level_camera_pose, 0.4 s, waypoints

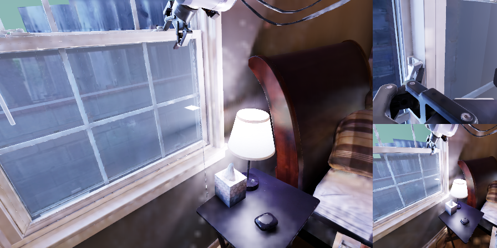R -59 -38 771, -49 60 63, 36 80 -48, 87. Camera 728, -4 39 92, 100 9 0
R485491443451560563536580452087

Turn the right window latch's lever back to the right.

R487489443451560563537580453087
